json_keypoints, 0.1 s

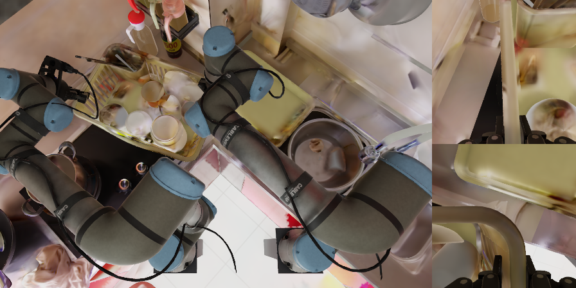R 471 53 311, -1 0 -100, -40 -92 0, 24. L 504 512 312, 38 -17 -91, -40 -92 1, 18. Camera 32 32 1218, 30 4 -95, 0 -100 -4
{"right": {"points": [471.7, 53.1, 431.4, 479.9, 73.1, 311.3, 462.2, 32.5, 311.5]}, "left": {"points": [458.5, 532.9, 420.9, 496.5, 495.0, 312.0, 511.7, 529.7, 311.8]}}

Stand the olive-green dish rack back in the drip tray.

{"right": {"points": [464.9, 41.3, 430.4, 468.4, 50.1, 310.3, 460.2, 31.9, 310.4]}, "left": {"points": [456.1, 518.8, 420.1, 497.6, 489.2, 310.9, 506.0, 507.9, 311.0]}}
